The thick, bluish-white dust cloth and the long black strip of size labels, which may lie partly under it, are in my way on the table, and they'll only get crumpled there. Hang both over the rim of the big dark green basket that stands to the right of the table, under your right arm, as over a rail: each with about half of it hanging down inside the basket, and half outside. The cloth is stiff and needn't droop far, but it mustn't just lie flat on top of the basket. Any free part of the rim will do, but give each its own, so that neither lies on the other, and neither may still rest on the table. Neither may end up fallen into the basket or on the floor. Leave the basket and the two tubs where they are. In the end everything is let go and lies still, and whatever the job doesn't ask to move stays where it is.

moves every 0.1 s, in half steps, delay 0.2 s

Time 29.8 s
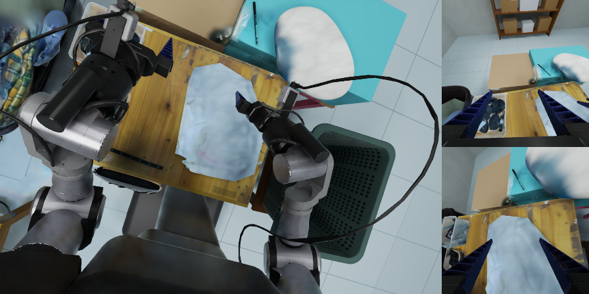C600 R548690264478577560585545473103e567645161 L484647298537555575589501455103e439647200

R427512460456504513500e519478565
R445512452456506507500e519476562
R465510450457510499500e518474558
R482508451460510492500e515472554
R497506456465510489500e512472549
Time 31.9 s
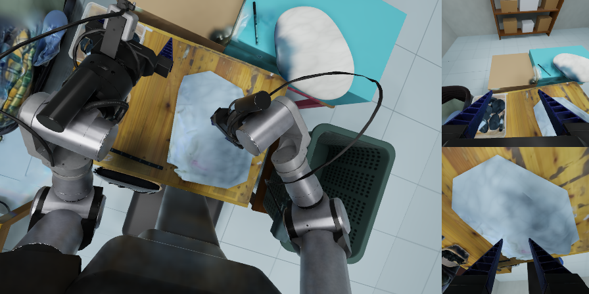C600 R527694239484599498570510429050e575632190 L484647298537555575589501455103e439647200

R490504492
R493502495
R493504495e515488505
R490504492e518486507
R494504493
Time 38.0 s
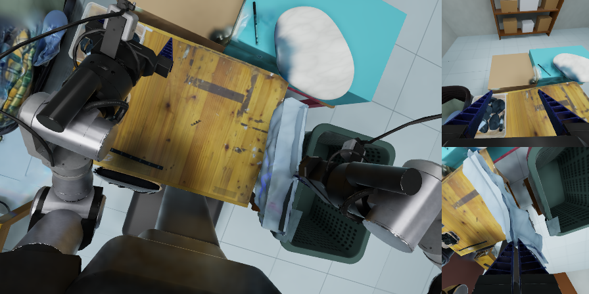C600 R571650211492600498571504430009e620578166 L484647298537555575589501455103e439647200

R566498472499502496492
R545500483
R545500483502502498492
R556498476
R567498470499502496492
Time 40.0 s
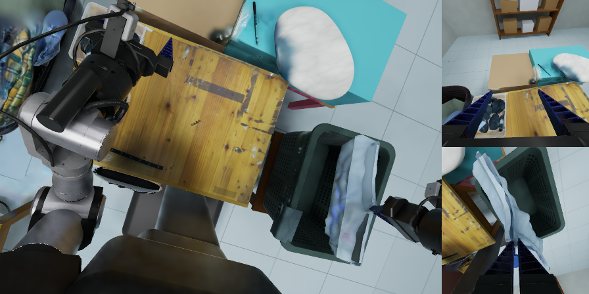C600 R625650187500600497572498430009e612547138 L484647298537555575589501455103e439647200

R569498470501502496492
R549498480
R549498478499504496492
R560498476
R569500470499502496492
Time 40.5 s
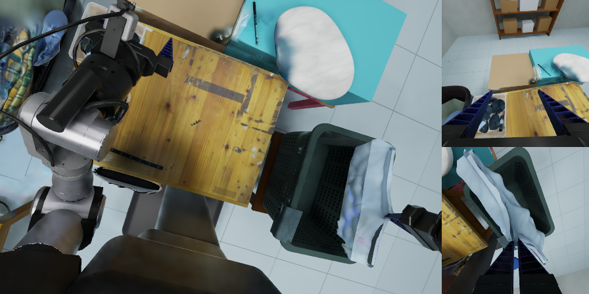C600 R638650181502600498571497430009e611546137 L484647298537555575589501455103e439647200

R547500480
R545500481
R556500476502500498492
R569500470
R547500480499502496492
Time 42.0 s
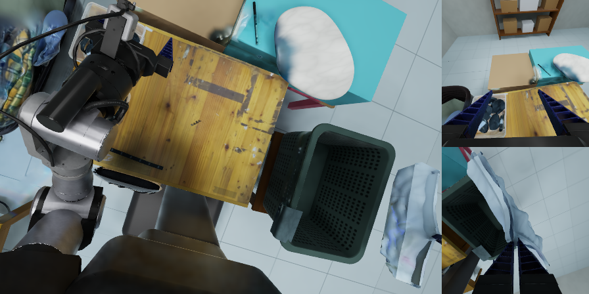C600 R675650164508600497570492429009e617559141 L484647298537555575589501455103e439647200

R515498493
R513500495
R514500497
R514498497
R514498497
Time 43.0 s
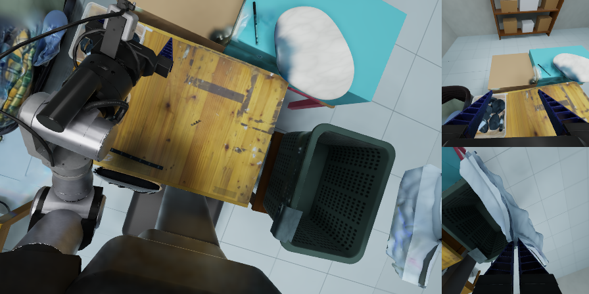C600 R681650161509600497570492429009e619563143 L484647298537555575589501455103e439647200

hold
hold
hold
hold
hold
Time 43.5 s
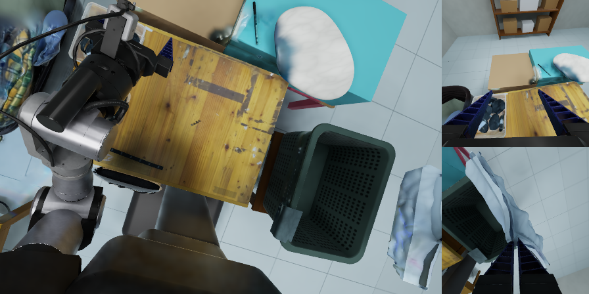C600 R681650161509600497570492429009e619563143 L484647298537555575589501455103e439647200

hold
hold
hold
hold
hold
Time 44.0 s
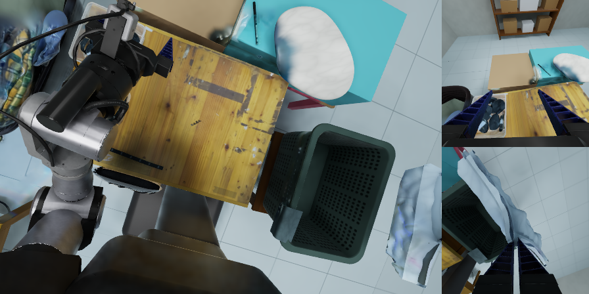C600 R681650161509600497570492429009e619563143 L484647298537555575589501455103e439647200

hold
hold
hold
hold
hold
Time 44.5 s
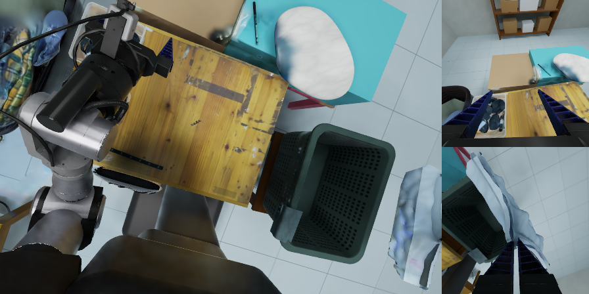C600 R681650161509600497570491429009e619563143 L484647298537555575589501455103e439647200

hold
hold
hold
hold
hold
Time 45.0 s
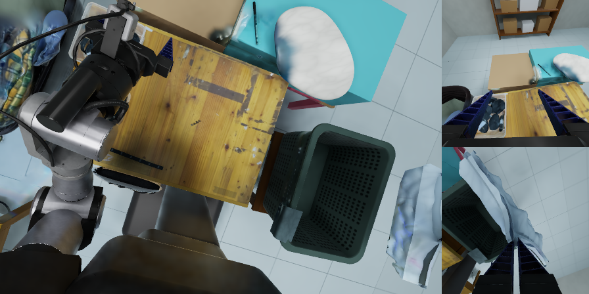C600 R681650161509600497570491429009e619563143 L484647298537555575589501455103e439647200

hold
hold
hold
hold
hold
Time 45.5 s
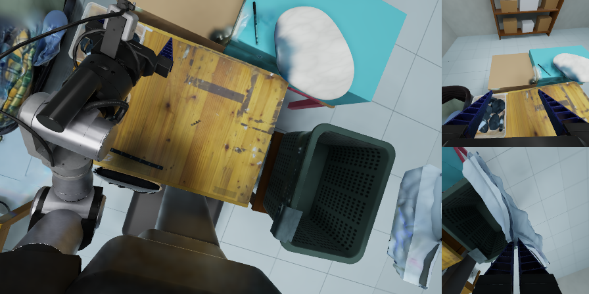C600 R681650161509600497570491429009e619563143 L484647298537555575589501455103e439647200

hold
hold
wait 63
R492530502
R485558505
R480556500
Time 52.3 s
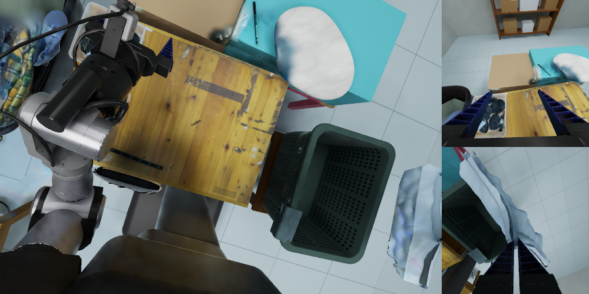C600 R681651162510599498570491429009e619564143 L484647298537555575589501455103e439647200

R480556502498502500492
R480566504
R480558502
R484558499
R488566500
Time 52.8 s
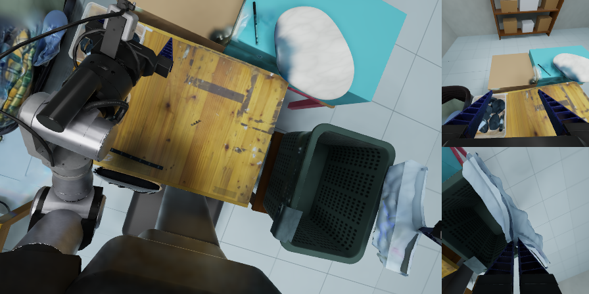C600 R677665163511599497569491428009e619567143 L484647298537555575589501455103e439647200

R485560499
R487552498
R489550498
R485552499
R491532498
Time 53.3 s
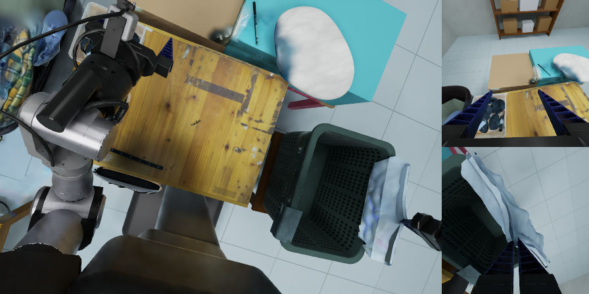C600 R675678164511599497569491429009e620573144 L484647298537555575589501455103e439647200

R492524500
R493524497
R489528498
R489524498
R492518500
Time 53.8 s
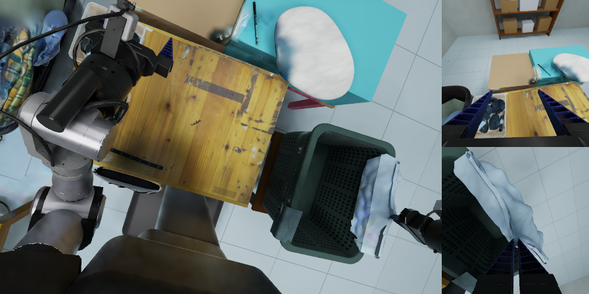C600 R673686164511599497569491429009e620578145 L484647298537555575589501455103e439647200

R492516500
R492518500
R491518498
R491518498
R493512497
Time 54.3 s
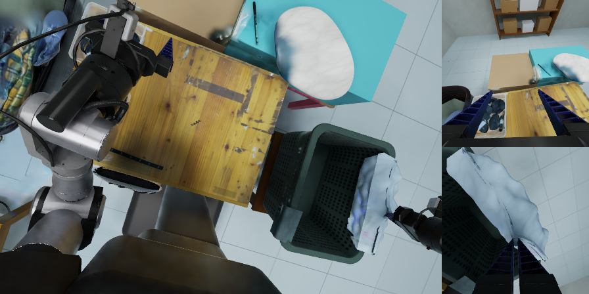C600 R672690165511599497569490429009e620580146 L484647298537555575589501455103e439647200

R493508497
R495506497
R495506497
R495506497
R495506497
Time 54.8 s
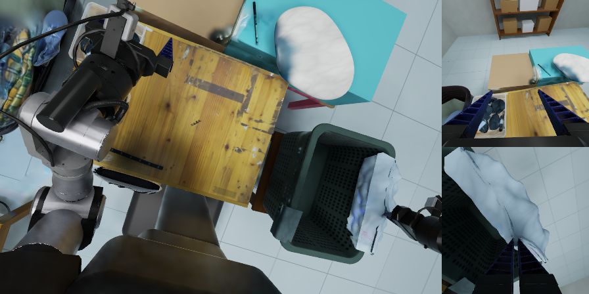C600 R671691165511599497569490428009e620581146 L484647298537555575589501455103e439647200

R495504497
R497502496
hold
hold
hold
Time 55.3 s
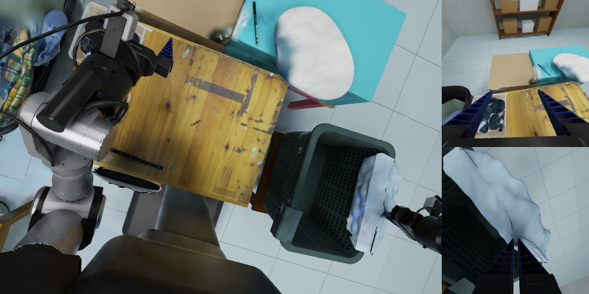C600 R671691165511599497569490428009e620581146 L484647298537555575589501455103e439647200

R498500500500500500520
R498500500500500500520
R502500500500500500514
R504498501
hold
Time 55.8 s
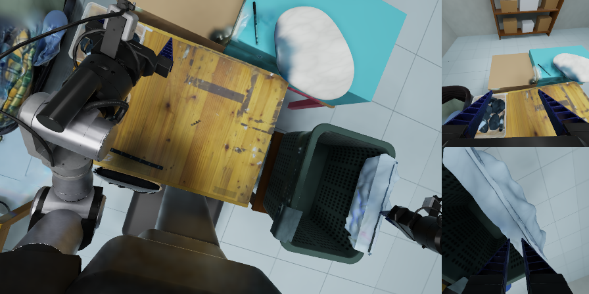C600 R670692164510599497570490429027e620581146 L484647298537555575589501455103e439647200

R501500504
hold
hold
hold
hold
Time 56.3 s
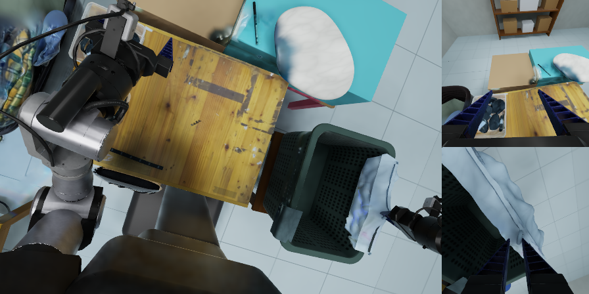C600 R671692164510599496569490429028e620580145 L484647298537555575589501455103e439647200

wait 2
R489456508504494501500
R477412517507488503500
R460432522509482502500
R438478529511478504500
R432494526509478506500
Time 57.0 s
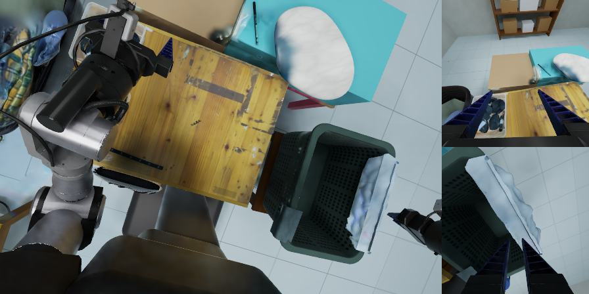C600 R668681167510599502573494432028e620571143 L484647298537555575589501455103e439647200

R438496525507480505500
R437500529507480503500
R435502530509480502500
R454500515505488503500
R454500513503488504500
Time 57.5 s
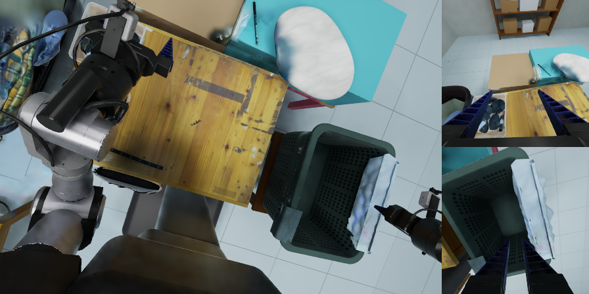C600 R653679177506599513585502447028e617561140 L484647298537555575589501455103e439647200

R446500523507484503500
R435502532509482502500
R458500517504488501500
R455500519507488503500
R447498529509484502500
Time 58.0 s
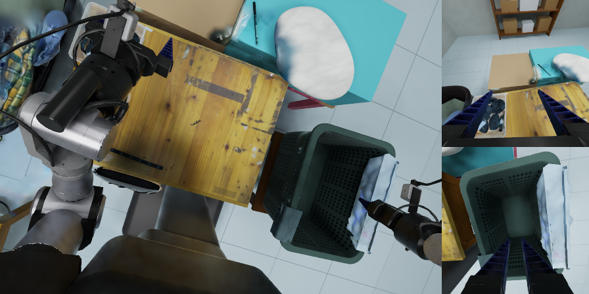C600 R639679184501598520591507458028e616558139 L484647298537555575589501455103e439647200

R435500530509480504500
R459498520506486501500
R459500519504488501500
R444500528507484503500
R431500532509480504500
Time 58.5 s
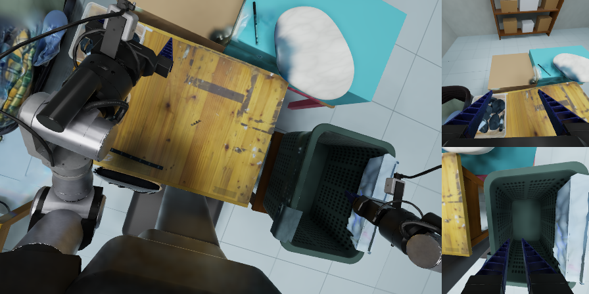C600 R627679190497596526595511471028e616557139 L484647298537555575589501455103e439647200

R453502520507486503500
R455502517507488503500
R441502522509484502500
R428502527509480504500
R451502518507486503500
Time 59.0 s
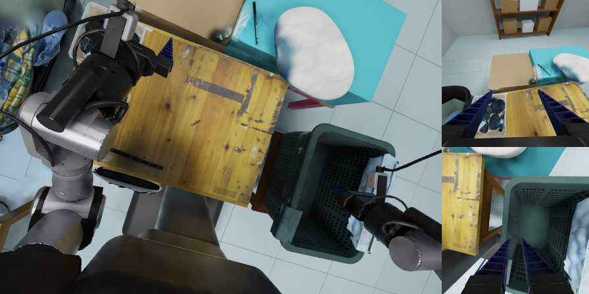C600 R614680197491594533598515485028e616558140 L484647298537555575589501455103e439647200

R452502516507488503500
R438504519509484502500
R427504521509480504500
R449502512505486503500
R451502512507488503500
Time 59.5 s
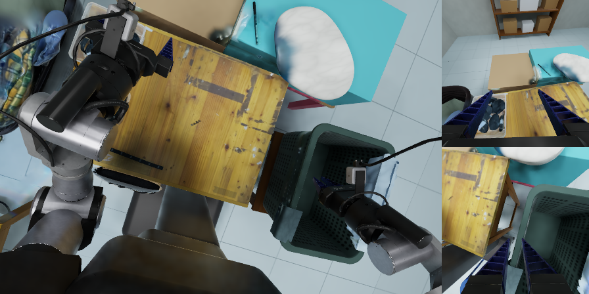C600 R600680203484591538598517501028e618561140 L484647298537555575589501455103e439647200

R438504515509484502500
R425506513509482504500
R451504508505488503500
R450506504505488503500
R436506509509484502500
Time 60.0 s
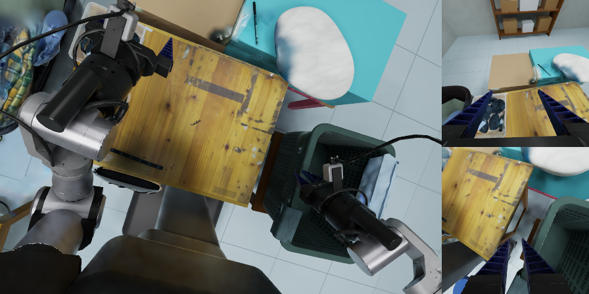C600 R585681208476588542597519515028e619567141 L484647298537555575589501455103e439647200

R424506507509482504500
R452504504505488503500
R451506502504488501500
R438508504508484500500
R423506503509482504500
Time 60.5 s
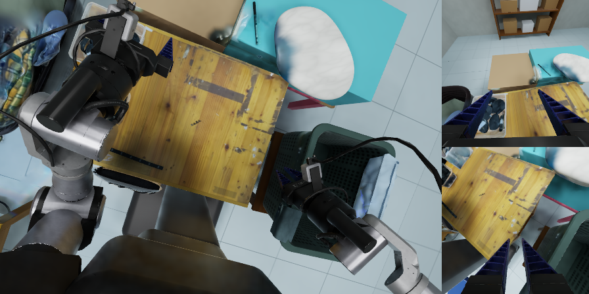C600 R572683210469584544594519528028e620575142 L484647298537555575589501455103e439647200

R451504500505488503500
R451506500505488503500
R437510501509484502500
R424508497509482504500
R452506495504490501500
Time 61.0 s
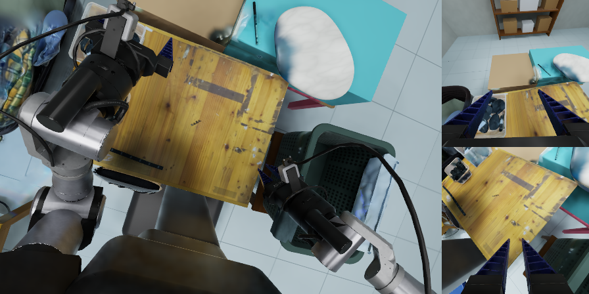C600 R557684212462580546589518542028e619586144 L484647298537555575589501455103e439647200

R453506497504490501500
R436508499507484503500
R424508499509482504500
R453506499507488503500
R454508497504488501500
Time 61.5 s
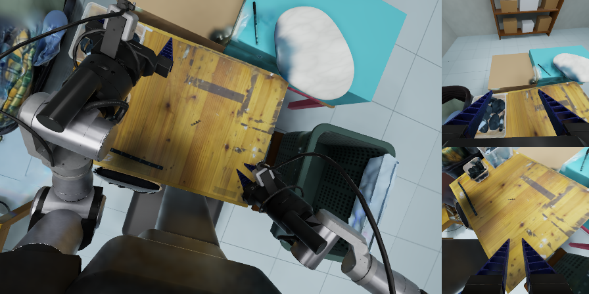C600 R540686212454576545582517555028e617599145 L484647298537555575589501455103e439647200

R441512500506486501500
R429510502509484502500
R457508499506488501500
R455508501506488501500
R441512502509484502500
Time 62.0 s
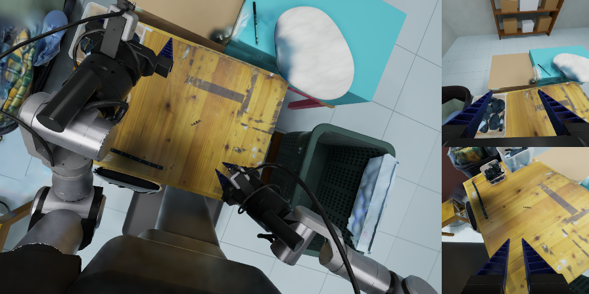C600 R526687213447572544574515565028e612611149 L484647298537555575589501455103e439647200

R429512502509482502500
R457510500504490501500
R455510501504490501500
R442516504508486500500
R429516504509484502500
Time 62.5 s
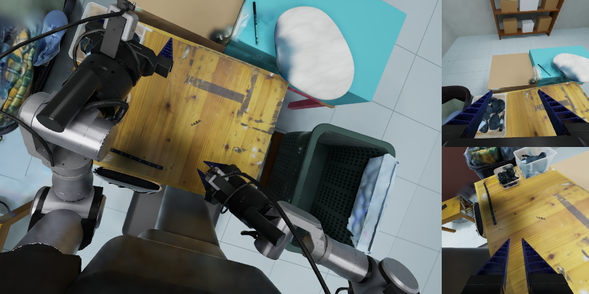C600 R512689214440568542566512575028e606620154 L484647298537555575589501455103e439647200

R457514500504490501500
R458512502504492499500
R444516503504492499500
R431518504504490501500e450542516
R458516502504494499500
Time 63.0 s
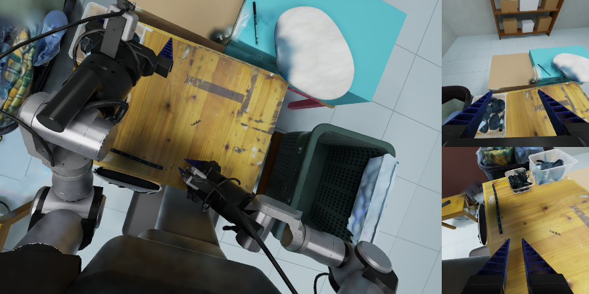C600 R497692215435565539557508582028e598628159 L484647298537555575589501455103e439647200

R458516502502494502500
R444520505504492501500
R434522505504490501500
R458516502502494500500
R458516504504494499500
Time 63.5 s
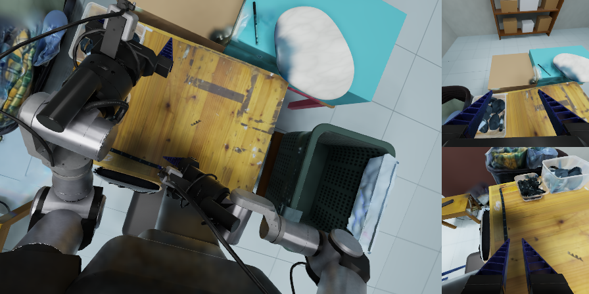C600 R482696217431562537551505586028e587636164 L484647298537555575589501455103e439647200

R444522505506492499500
R438522504504490501500
R460518504502492500500
R466516503502494500500
R466514503504496499500
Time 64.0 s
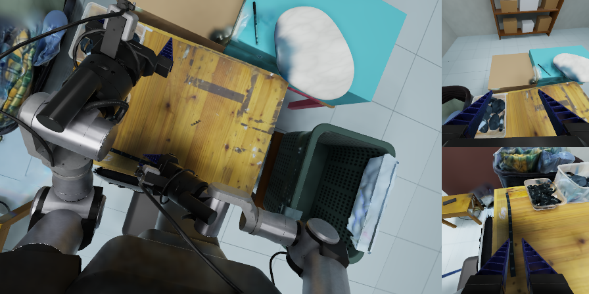C600 R468700218428560534545503589028e576640169 L484647298537555575589501455103e439647200

R470512502504496499500
R476512501
R480510500502496500500
R484508499e489498516
R490508500
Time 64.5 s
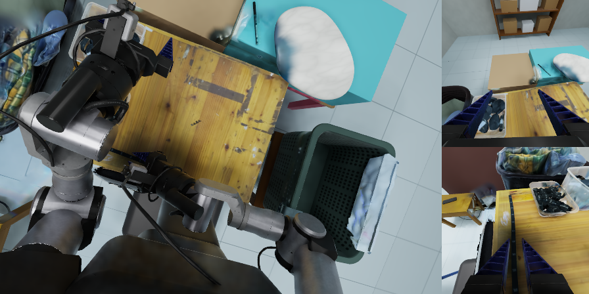C600 R460702219427559533542501591028e570642172 L484647298537555575589501455103e439647200

R490506500502496498500
R490506500
R490506500
R489506498
R495504497
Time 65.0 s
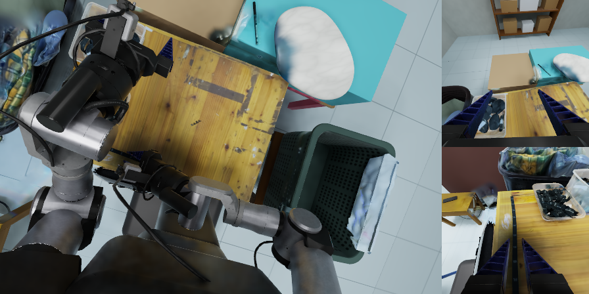C600 R456703220426559532540500592028e567642176 L484647298537555575589501455103e439647200

R500504498
R502504498
R502504498
R502502498
R502502498
